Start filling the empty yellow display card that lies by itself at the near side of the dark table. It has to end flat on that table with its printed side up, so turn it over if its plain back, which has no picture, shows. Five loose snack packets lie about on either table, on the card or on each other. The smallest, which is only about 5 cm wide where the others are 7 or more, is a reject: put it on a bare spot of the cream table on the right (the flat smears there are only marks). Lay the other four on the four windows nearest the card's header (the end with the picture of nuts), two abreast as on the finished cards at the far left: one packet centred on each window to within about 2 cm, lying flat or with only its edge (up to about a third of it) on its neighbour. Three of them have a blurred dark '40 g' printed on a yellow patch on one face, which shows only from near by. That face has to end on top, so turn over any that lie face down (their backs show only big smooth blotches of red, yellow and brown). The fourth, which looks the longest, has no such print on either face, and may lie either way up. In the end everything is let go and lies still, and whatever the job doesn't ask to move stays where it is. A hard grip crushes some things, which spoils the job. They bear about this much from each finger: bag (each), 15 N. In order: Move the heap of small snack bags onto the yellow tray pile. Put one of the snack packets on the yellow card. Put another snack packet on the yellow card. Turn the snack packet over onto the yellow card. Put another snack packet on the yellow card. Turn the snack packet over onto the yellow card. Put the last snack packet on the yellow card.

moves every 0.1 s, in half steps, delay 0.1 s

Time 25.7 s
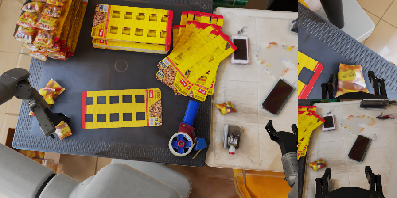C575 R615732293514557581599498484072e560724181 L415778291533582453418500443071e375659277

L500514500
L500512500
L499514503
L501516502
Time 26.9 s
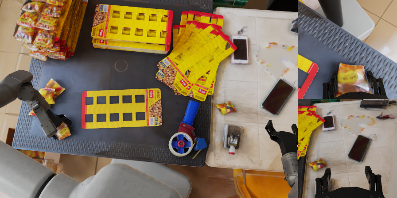C575 R615732293514557581599498484072e560724181 L415783290532582452417500444064e377663279

L503502503500498500492
L503504503500498500492
L503502503500498500492
L503502503502500499495
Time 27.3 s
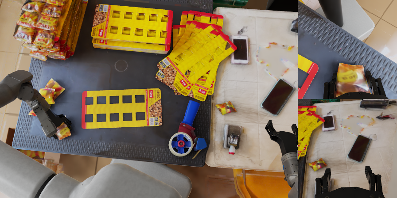C575 R615732293514557581599498484072e560724181 L415783290532581452417500444060e377663279

L503502503502500499495
L503502503500500500506
L501502504
L503502503
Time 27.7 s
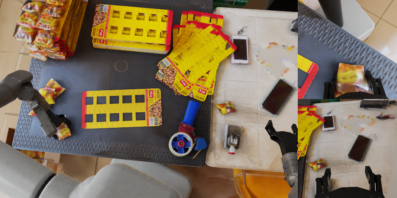C575 R615732293514557581599498484072e560724181 L415783290532581452417500444060e377663279

L503502503
L503502503
L503502503
L503502503
L503502503
L503502503
L503502503
L503502503
L503502503
L503502503
L503498503
L503494503
L501490504
L501486504
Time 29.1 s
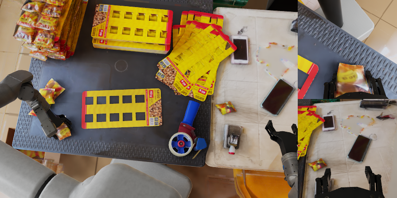C575 R615732293514557581599498484072e560724181 L415783290532581451417499444060e377663279

L502482506
L505480507
L503488507
L503494507
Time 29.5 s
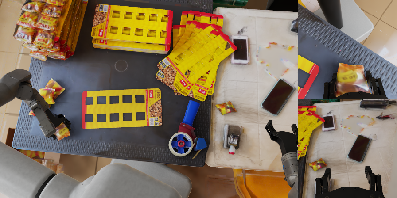C575 R615732293514557581599498484072e560724181 L415780290532581451417499444060e376661278

L502498506
L502498506
L502498506
L502498506
L502498506
hold
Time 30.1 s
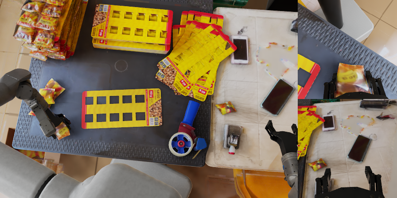C575 R615732293514557581599498484072e560724181 L415780290532581451417499444060e376661278

hold
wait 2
L505460502
L508422503
L533440519503488501500
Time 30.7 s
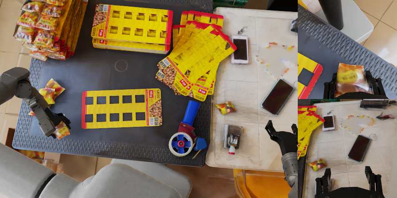C575 R615732293514557581599498484072e560724181 L416774291532581451417499444060e375658277

L558474527503476501500
L552490518499482498500
L550496519499484498500
L563500525500478500500
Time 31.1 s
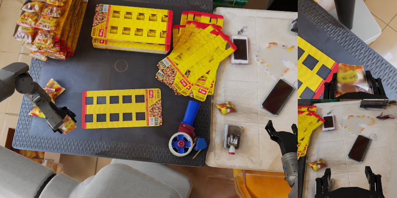C575 R615732293514557581599498484072e560724181 L425768295538582457426499433060e375654275

L568500525502478499500
L565500524502478499500
L568500525499478498500
L565500524499480498500
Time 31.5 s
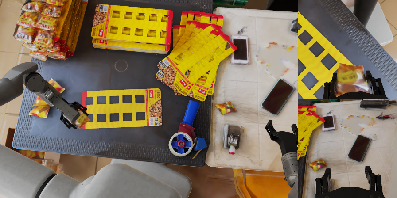C575 R615732293514557581599498484072e560724181 L437769301545582465439499421060e375657277

L566500526499478498500
L569498527499478498500
L566498526502480499500
L566498526502478499500
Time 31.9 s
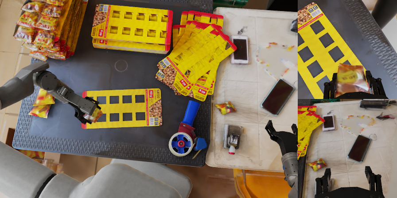C575 R615732293514557581599498484072e560724181 L450769307550582473453499412060e377661279

L570498524499478498500
L567500523499480498500
L568500525499478498500
L568498525500478500500
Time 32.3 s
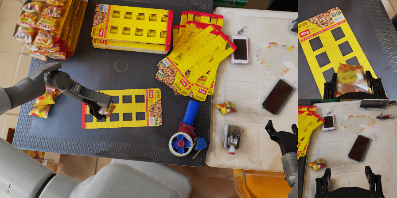C575 R615732293514557581599498484072e560724181 L463769313554582482469499405060e379666282

L565498524502480499500
L567498523501480497500
L570498524499478498500
L567498523499478498500e521548511
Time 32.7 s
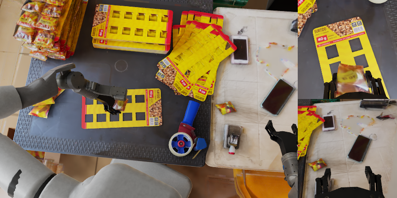C575 R615732293514557581599498484072e560724181 L476769319556582492486500401060e382673285

L567498523499478498500e525552509
L566502519499478498500
L559500518500482500500
L539500511500488500500
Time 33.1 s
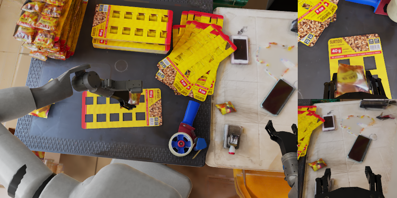C575 R615732293514557581599498484072e560724181 L489769324557582501503500400060e387682287

L532504511499490498500
L528512511500490500500
L527514509500492500500
L522512506499494498500
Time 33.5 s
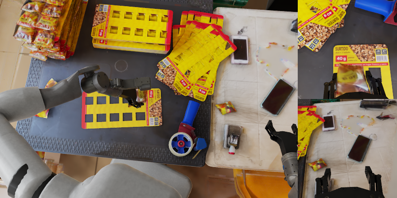C575 R615732293514557581599498484072e560724181 L495770327557582506511500401060e391687289

L517510504499494498500
L514508503
L513508501498496501500
L512508504
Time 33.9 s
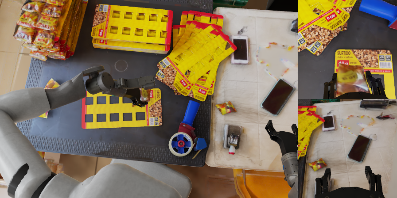C575 R615732293514557581599498484072e560724181 L498772328557582508514500401060e393690290

L514506503500496500500
L510506503
L506504500
hold
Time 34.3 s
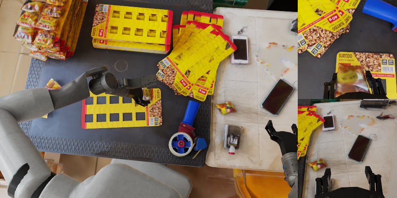C575 R615732293514557581599498484072e560724181 L500772329557582510517500401060e395692290

hold
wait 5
L500516500
L501530502
L499534498
